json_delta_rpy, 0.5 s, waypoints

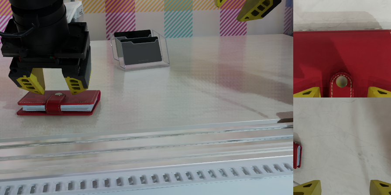R 208 -166 130, 18 53 -83, 5 -85 -53, 39. L 133 103 38, 50 -7 -86, -18 -98 -2, 38. Camera -390 60 180, 94 -14 -30, -15 -99 -1

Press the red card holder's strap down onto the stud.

{"right": {"position": {"x": -0.1, "y": 0.0, "z": -0.1}, "grip": 0.43}, "left": {"position": {"x": -1.3, "y": 1.1, "z": -11.0}, "rotation": {"roll": 0.2, "pitch": 1.3, "yaw": 0.5}, "grip": 0.17}}
